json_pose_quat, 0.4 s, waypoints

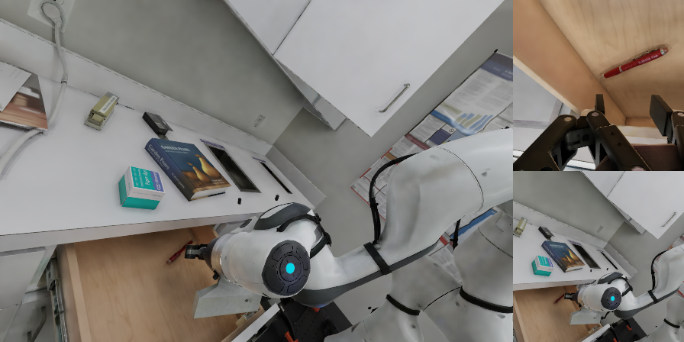R 439 281 -44, 52 -42 -74, 44 88 -19, 48. Camera 244 689 356, 46 -84 -29, -59 -53 60
{"arm": {"position": [0.439, 0.281, -0.044], "rotation": [0.319, 0.180, 0.915, -0.168], "gripper": 0.048}}

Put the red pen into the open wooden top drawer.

{"arm": {"position": [0.452, 0.279, -0.082], "rotation": [0.363, 0.390, 0.822, -0.201], "gripper": 0.059}}
